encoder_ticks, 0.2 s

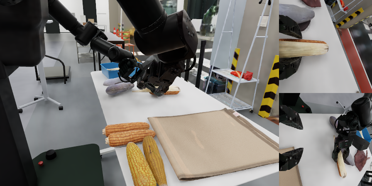R joints 64 -127 -20 -89 -79 -13 48, 418 -230 144, -3 73 -68, 94 -20 -26, 53. L joints -48 14 -75 -73 67 26 59, 586 22 18, 79 9 -61, -14 -94 -31, 48. Camera 189 -874 426, 26 88 -40, 96 -28 0
2776,607,1822,1033,1145,1903,2597,53,1507,2202,1191,1222,2805,2339,2717,48

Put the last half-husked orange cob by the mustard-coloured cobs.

2776,607,1822,1033,1145,1903,2597,54,1506,2200,1191,1223,2806,2339,2717,41
